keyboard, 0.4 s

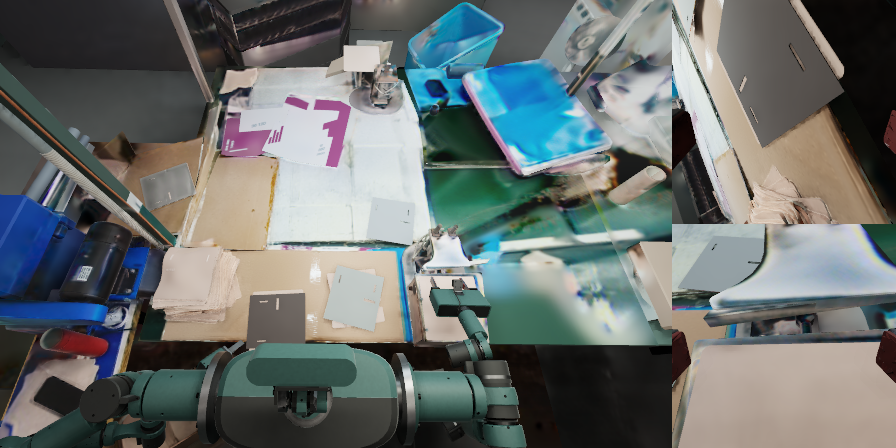R 386 984 301, 0 61 79, 100 2 -2, 86. L -307 1112 95, 49 64 59, -43 77 -47, 86. Camera 1186, 2 89 46, 100 -2 0

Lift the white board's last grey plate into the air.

L> r8 s1
